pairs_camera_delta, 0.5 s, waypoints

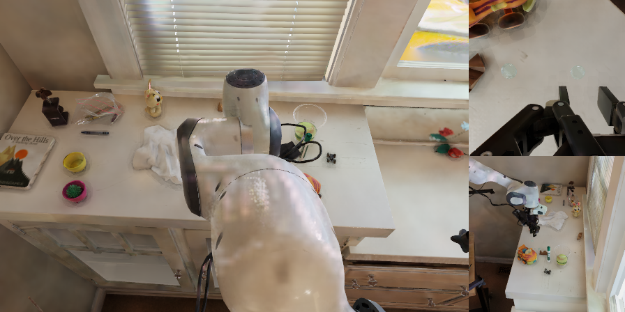R 27 58 825, 2 56 83, -81 49 -31, 35. Camera 775, 0 -57 -82

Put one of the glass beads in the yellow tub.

position x=+3 y=+41 z=+42 rotation rx=-1.0 ry=-2.1 rz=-0.5 grip=+1
